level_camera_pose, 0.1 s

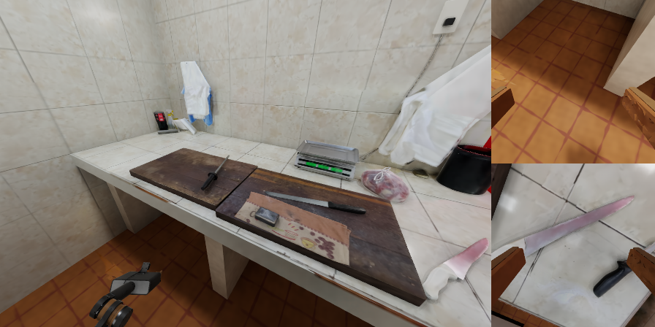R 694 295 301, 1 98 21, 100 -1 -1, 72. L -427 783 443, -1 68 73, 100 3 -1, 72. Base. Head 0 26. Camera 486, 0 45 89, 100 0 0
R673574325501598521600499499072 L393696361499568573600503499072 B500500500 E500500

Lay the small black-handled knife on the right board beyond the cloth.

B510502507
